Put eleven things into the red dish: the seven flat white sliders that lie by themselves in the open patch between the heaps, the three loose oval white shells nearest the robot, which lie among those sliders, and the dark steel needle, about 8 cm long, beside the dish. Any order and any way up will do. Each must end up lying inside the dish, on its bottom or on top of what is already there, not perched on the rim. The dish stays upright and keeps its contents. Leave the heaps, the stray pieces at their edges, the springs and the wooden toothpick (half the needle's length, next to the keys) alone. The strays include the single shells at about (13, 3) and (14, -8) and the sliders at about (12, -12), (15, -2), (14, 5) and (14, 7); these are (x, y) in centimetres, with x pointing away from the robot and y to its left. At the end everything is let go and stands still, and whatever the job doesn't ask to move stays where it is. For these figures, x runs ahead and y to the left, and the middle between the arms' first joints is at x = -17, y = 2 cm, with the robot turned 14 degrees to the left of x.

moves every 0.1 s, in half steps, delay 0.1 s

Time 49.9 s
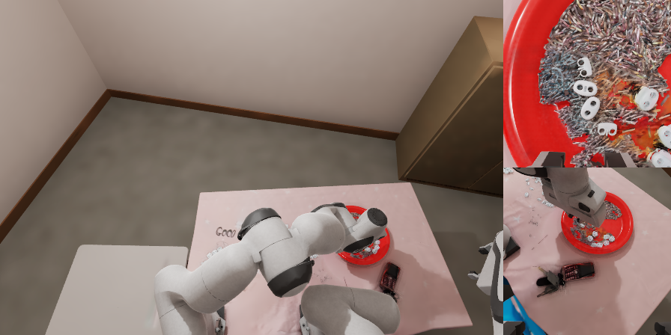C556 R660712308476595521566500576079e575649228 L592787344499600500593501536025e508665303

L316490446503466499500
L315492443503464499500
L321490442501464498500
L327488444501464498500
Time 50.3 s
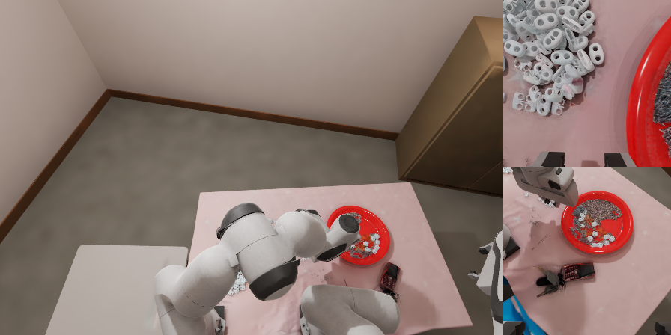C556 R660712308476595521566500576079e575649228 L565788337499600499586502551025e497652299

L330488446504466498500
L350498452504468498500
L369508456504468498500
L415522469502474497500
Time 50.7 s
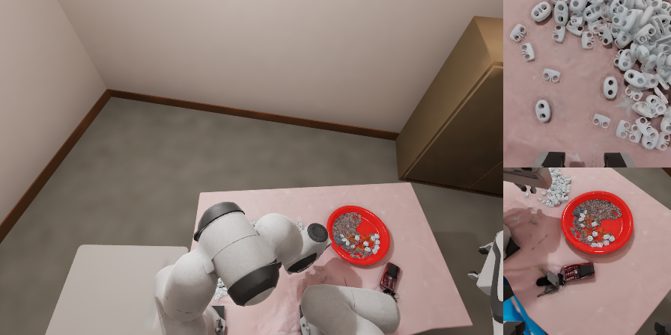C556 R660712308476595521566500576079e575649228 L540789329498600499577502563025e489645296

L454532483502480497500
L491526496502488497500
L512518503502492497500
L523514505502494497500
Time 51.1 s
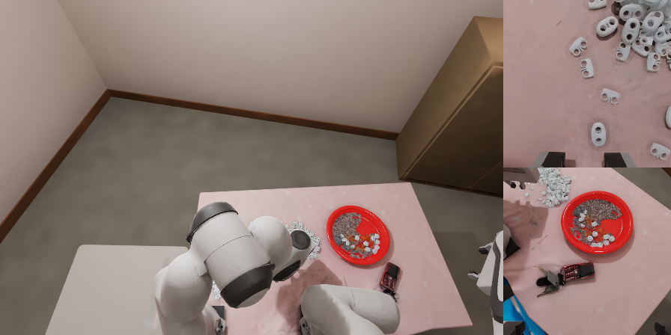C556 R660712308476595521566500576079e575649228 L534791327499600500574501567025e487644295

L523512505
L523514505
L523514505
L521514504
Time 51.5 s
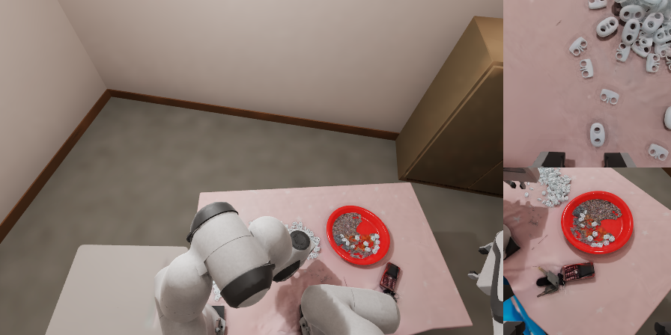C556 R660712308476595521566500576079e575649228 L535791327500600500573500568025e487644295

L518512505
L513508506
L508504505
L502500504
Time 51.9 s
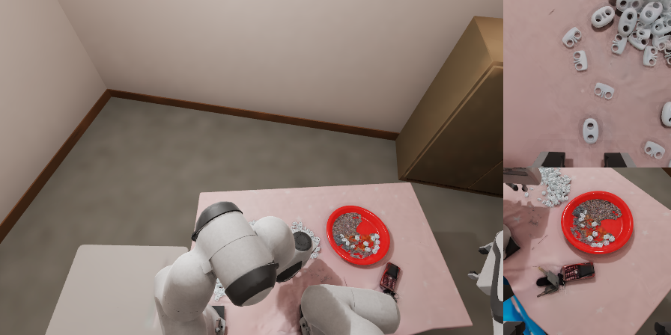C556 R660712308476595521566500576079e575649228 L537793328500600500572500569025e489646296

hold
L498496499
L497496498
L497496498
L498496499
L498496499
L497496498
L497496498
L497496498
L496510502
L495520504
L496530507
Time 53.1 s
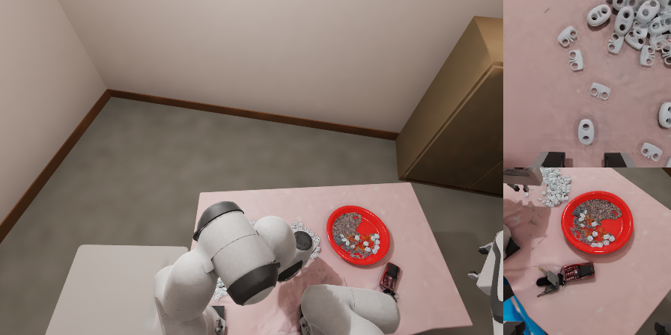C556 R660712308476595521566500576079e575649228 L537793328500600500572500569025e490646297

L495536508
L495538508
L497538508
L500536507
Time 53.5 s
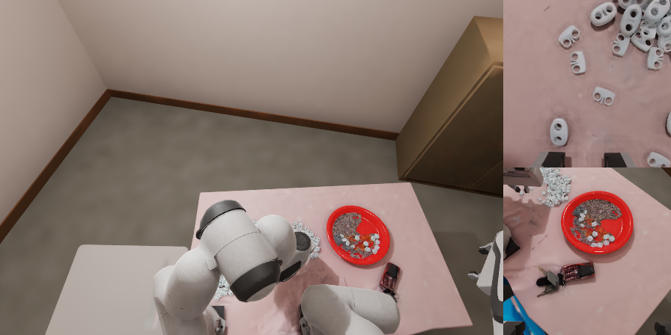C556 R660712308476595521566500576079e575649228 L536796328500600500572500570025e492648299

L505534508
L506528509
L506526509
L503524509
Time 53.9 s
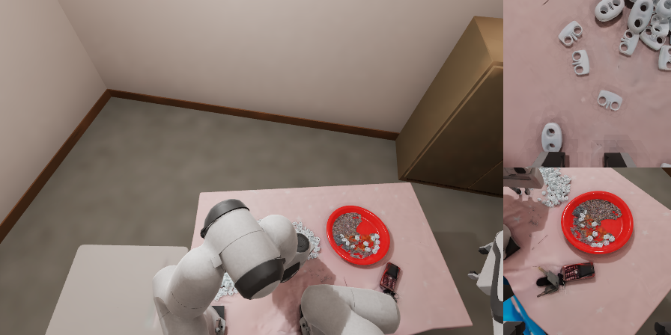C556 R660712308476595521566500576079e575649228 L536799328500600500572500570025e493649300

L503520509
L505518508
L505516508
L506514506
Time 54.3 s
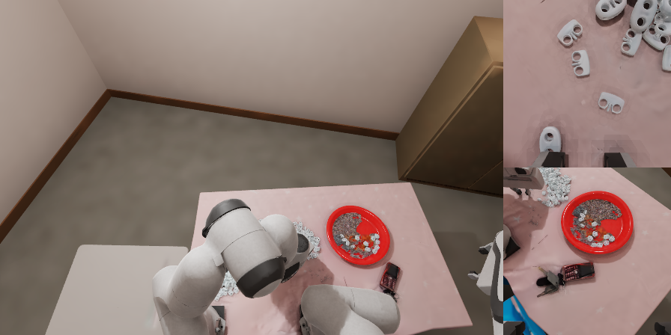C556 R660712308476595521566500576079e575649228 L535799328500600500572500570025e494650301

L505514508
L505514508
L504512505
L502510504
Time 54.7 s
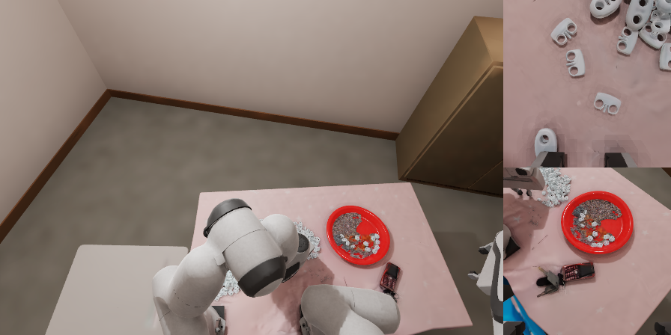C556 R660712308476595521566500576079e575649228 L536800329500600501573499569026e494651301

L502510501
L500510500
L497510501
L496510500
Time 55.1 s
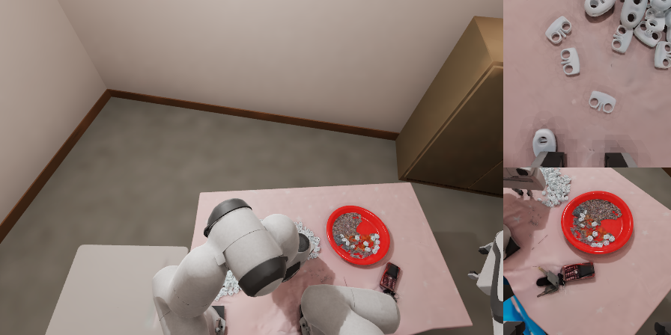C556 R660712308476595521566500576079e575649228 L537800329501600501573499569026e494650301

L496510500
L496510500
L496508500
L496508500
L496508500
L496496500499498502500
L496482500
L487460491499494502500
L478438483499492502500
L468440472499492502500
L459444464501492503500
L462454464501492503500
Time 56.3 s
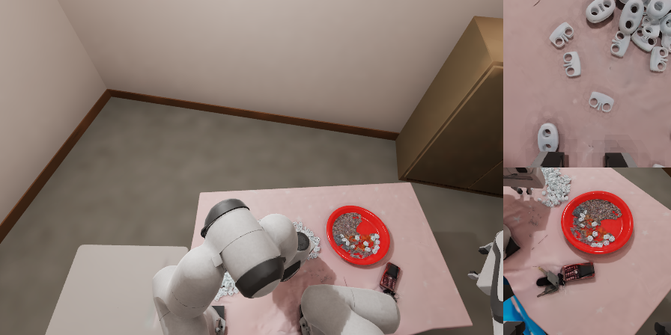C556 R660712308476595521566500576079e575649228 L535797328501600501572499570026e492648299

L467464470499494502500
L476470478499494502500
L481472485
L484474485
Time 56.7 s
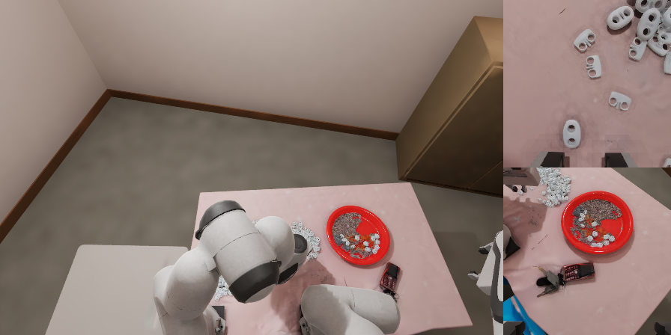C556 R660712308476595521566500576079e575649228 L533796327500600501571499570026e490647298

L485474486
L487474487
L492476490
L496480495
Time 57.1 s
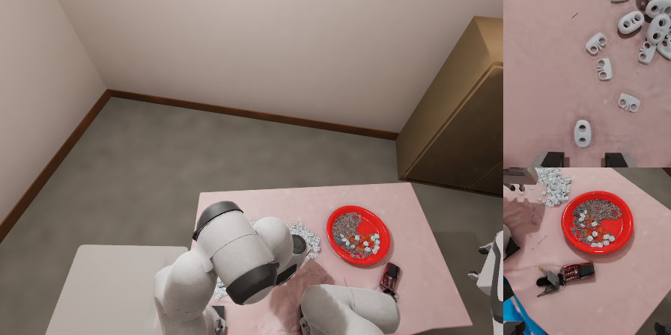C556 R660712308476595521566500576079e575649228 L531793325500600500570500572026e488645296

L500490500
hold
L502506504
L502508504
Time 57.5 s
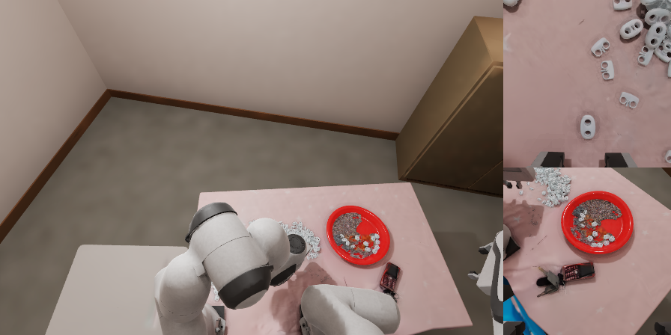C556 R660712308476595521566500576079e575649228 L531791325500600500570500572026e486643295

L503508502
L503508502
L503508502
L503508502
L503508502
L503508502
L505506503
L507504504
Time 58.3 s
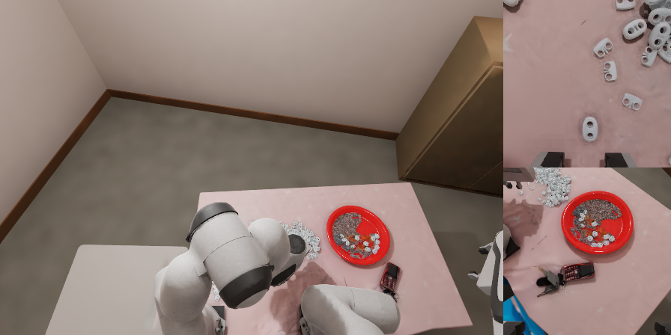C556 R660712308476595521566500576079e575649228 L531792325499600500570500572026e487644295

L507502504
L505500503
hold
hold
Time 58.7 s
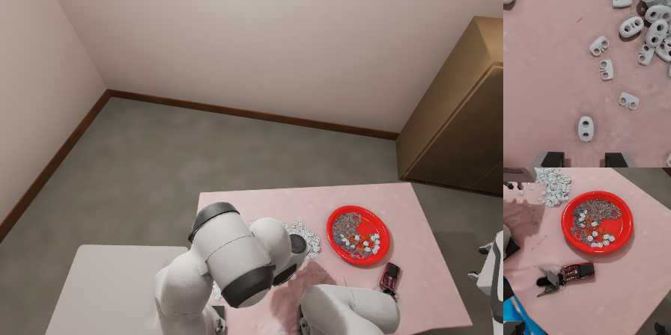C556 R660712308476595521566500576079e575649228 L532792325500600500570500572026e488644295

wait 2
L496512502
L494524506
L490532508
L490536508
L495532508
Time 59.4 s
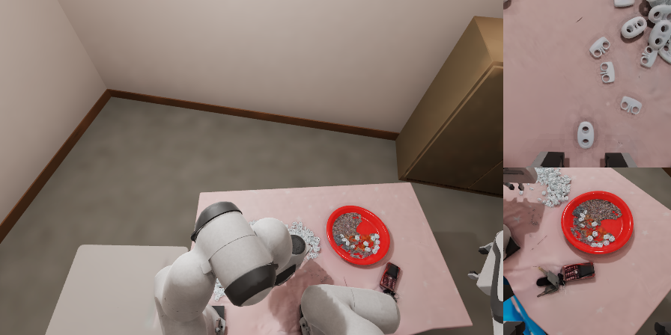C556 R660712308476595521566500576079e575649228 L530795326499600501569500572026e490646297

L498528506
L502524504
L503522502
L502516501
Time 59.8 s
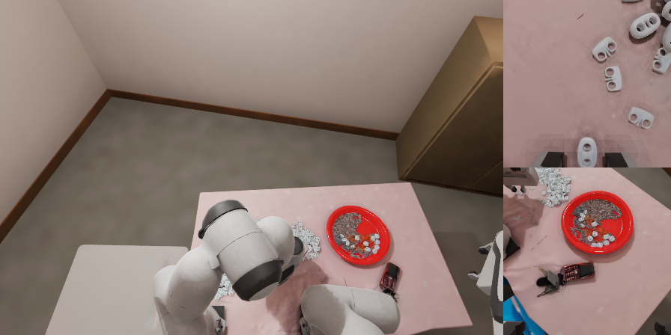C556 R660712308476595521566500576079e575649228 L530799326499600501569500572026e492649299

L502512501
L499510502
L501506503
L502504501
